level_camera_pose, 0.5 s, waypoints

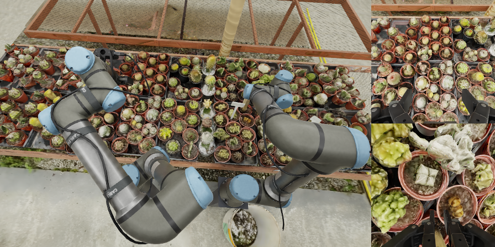R 455 959 577, -15 98 -12, -77 -19 -61, 20. L -286 634 532, 3 87 49, 100 0 -6, 88. Camera 1767, 2 89 46, 100 -2 0
R614740394485598488423481439020 L428659383503587549600500494088

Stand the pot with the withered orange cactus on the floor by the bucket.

R613747393485598488423481439020
